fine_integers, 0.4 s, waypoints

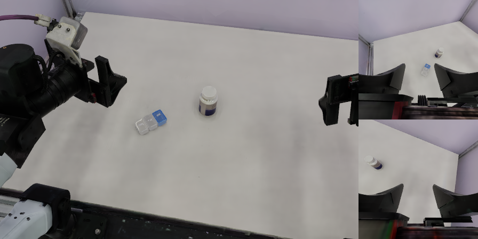R 310 -264 219, 87 21 -44, 31 -94 15, 86. L 277 239 244, 91 -36 -21, -36 -93 5, 86. Camera -112 8 699, 54 10 -84, 17 -99 -1
30960,-26438,21859,-25801,-5380,-16443,8620,27727,23854,24404,22252,-3638,17774,8620

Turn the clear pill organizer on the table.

32097,-24212,21359,-26510,-5841,-14321,5820,28068,21883,21404,23828,-4793,15690,5822
